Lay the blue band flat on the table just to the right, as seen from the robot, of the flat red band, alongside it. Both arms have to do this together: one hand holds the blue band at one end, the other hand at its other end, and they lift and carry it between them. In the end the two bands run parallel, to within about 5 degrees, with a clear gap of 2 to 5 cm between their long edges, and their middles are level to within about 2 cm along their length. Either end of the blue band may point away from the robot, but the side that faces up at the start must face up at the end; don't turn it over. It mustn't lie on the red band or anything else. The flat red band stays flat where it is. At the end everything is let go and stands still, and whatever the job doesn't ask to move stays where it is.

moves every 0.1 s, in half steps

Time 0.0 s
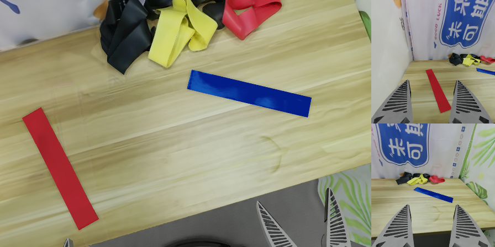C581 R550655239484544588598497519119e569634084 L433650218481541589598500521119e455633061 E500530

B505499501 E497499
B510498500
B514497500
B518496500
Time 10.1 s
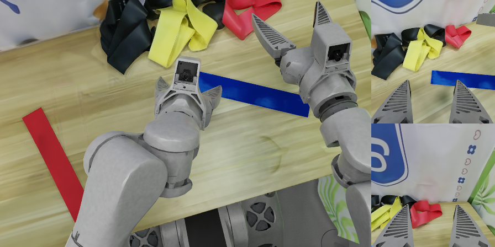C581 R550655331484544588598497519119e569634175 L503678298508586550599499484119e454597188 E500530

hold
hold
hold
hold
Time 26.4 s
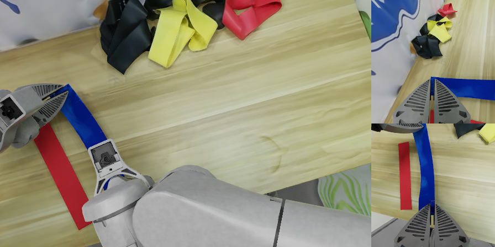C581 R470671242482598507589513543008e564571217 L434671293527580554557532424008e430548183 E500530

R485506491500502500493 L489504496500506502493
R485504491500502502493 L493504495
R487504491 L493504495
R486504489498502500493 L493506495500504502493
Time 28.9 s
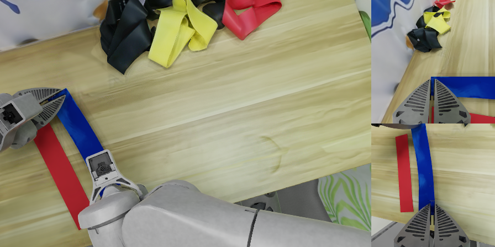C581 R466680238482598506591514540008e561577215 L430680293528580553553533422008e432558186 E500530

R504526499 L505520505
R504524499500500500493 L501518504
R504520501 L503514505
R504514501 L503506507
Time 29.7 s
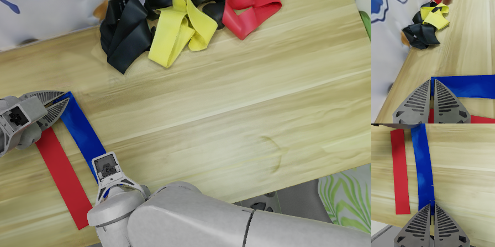C581 R466686238481598506591515539008e561580214 L430686293528580552552533421008e434565187 E500530

R504510501 L503500507
R504504503 L503496507
R504504503 L505496507
R504504501 L505494507
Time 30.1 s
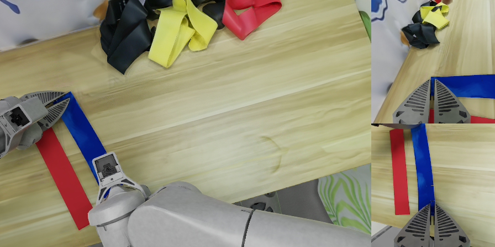C581 R466686238481598506591515539008e560580214 L430686293529580552552533421008e434566187 E500530

R504504501 L503494507
L501496504
L501498504
hold
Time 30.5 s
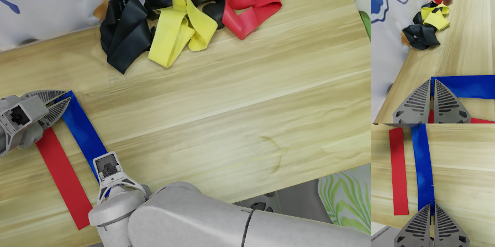C581 R467687238481598507591515540008e560581214 L431686294529580553552533421008e434566187 E500530

hold
R500500500500500500515 L498498502500500500515
R500500500500500500515 L498498502500500500515
R500500498500500500512 L500500500500500500513
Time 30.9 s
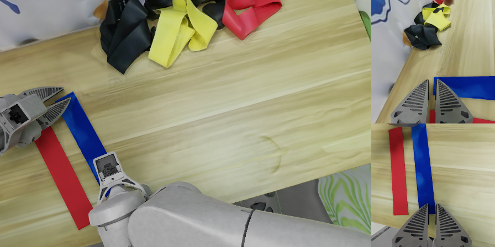C581 R467687238482598507591514540020e560581214 L430686294528580553553533422020e434566187 E500530

L505502497
L503502496
hold
hold
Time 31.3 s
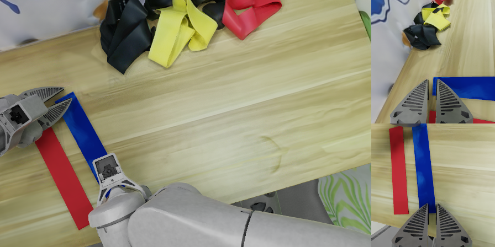C581 R467687238481598507590514540021e561580214 L430686294529580553553533422021e434565187 E500530

R500482502500502500510 L498484498500500500509
R500464498500502500510 L498466498500500500509
R501442494500500500505 L485446493500498500505
R504428489 L476436489
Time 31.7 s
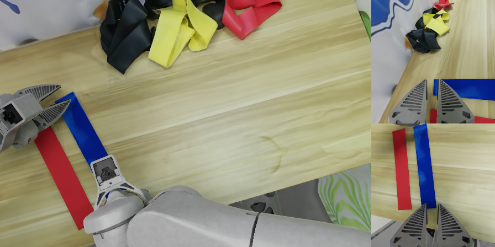C581 R468680236482598506591514540029e562577216 L431679293530580553553532422028e431559185 E500530

R507430483 L468436485
R508438479 L467442483
R504462489 L478468487
R500484502 L489488496
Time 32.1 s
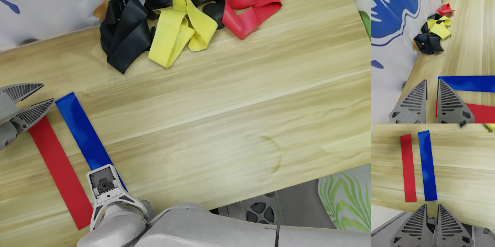C581 R469671232482598506591514540029e566571218 L426669291529579554553533422028e428551182 E500530

R497494504 L495502495
R498494502 L495504495
R498494502 L495504495
R496494501 L495504495
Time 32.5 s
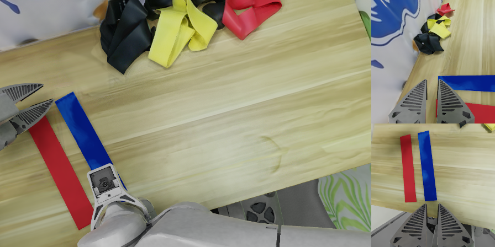C581 R470671232482598506591514540029e566570218 L426670291529579553553533422028e427551182 E500530

R496496501 L496502497
hold
hold
hold
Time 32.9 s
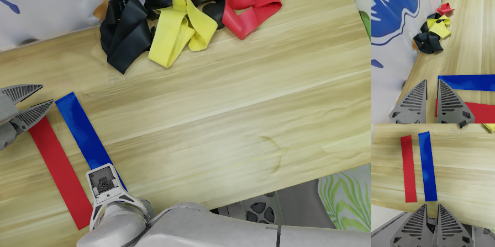C581 R469671232482598506591514540029e566570218 L426670290529580553553533422028e427551182 E500530

hold
hold
hold
hold
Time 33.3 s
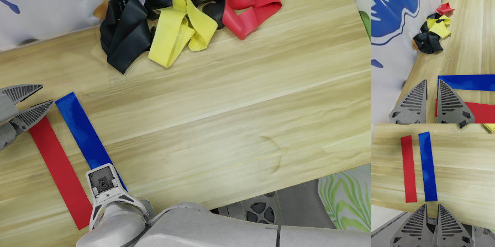C581 R469670233482598506591514540029e566570218 L426670290529580553553533422028e427551182 E500530

hold
hold
hold
hold
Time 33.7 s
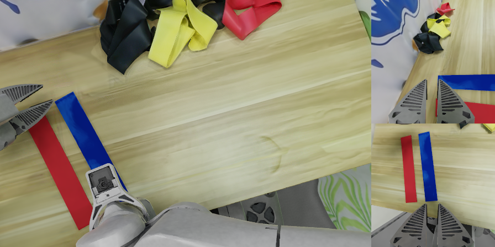C581 R469670233482598506591514540029e566570218 L426670290529580553553533422028e427551182 E500530

done
